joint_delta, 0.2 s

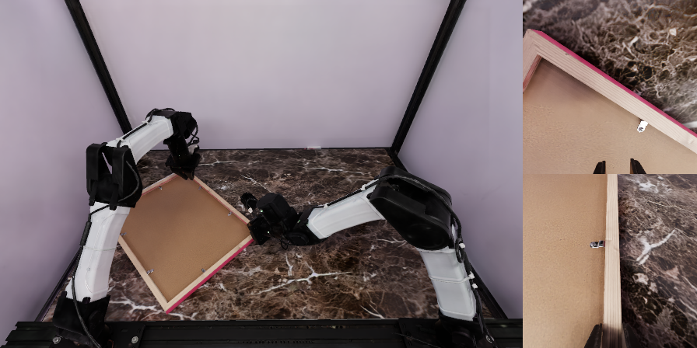R joints 62 124 70 15 10 8, 313 51 25, 56 56 -62, 71 -71 0, 14. L joints -14 142 136 -78 0 -5, 492 281 70, 10 -2 -100, -15 -99 1, 16. Camera -177 16 671, 75 1 -66, 0 -100 -1

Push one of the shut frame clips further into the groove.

R500500500500500500486 L475515526491499553501
